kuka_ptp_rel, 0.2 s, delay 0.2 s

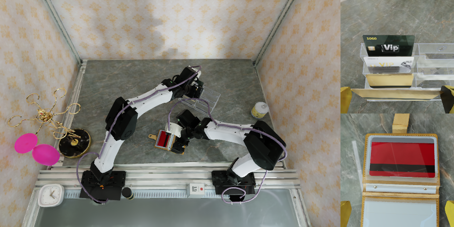R joints 49 86 42 -20 -15 -24, 182 -29 42, 9 50 -86, 97 -23 -3, 92. L joints -43 126 108 -27 -9 -9, 430 -118 151, 60 -41 -69, -55 -83 2, 84. Camera -189 15 960, 49 -2 -87, -1 -100 2

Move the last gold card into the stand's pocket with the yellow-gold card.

R: PTP_REL {A1 0.09, A2 0.10, A3 0.08, A4 -0.10, A5 0.07, A6 0.11}
R: GRIP(92.8)
L: PTP_REL {A1 -0.05, A2 -0.01, A3 0.29, A4 -0.52, A5 0.05, A6 -0.22}
L: GRIP(73.8)
